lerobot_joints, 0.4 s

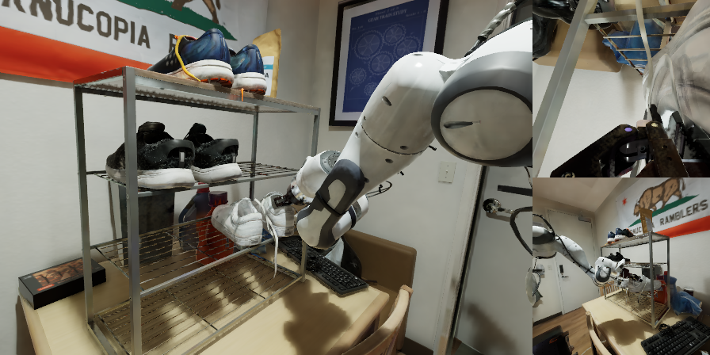R joints 53 31 -71 -132 4 197 15, 672 -219 314, 70 -51 -50, 46 86 -24, 10. Camera 191 497 541, 62 -77 -16, -77 -63 6
{"j1.pos": 53.5, "j2.pos": 31.5, "j3.pos": -71.5, "j4.pos": -132.3, "j5.pos": 4.2, "j6.pos": 196.7, "j7.pos": 14.9, "grip.pos": 12}

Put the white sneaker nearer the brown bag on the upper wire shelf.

{"j1.pos": 53.4, "j2.pos": 31.5, "j3.pos": -71.4, "j4.pos": -131.9, "j5.pos": 4.1, "j6.pos": 196.5, "j7.pos": 14.8, "grip.pos": 0}
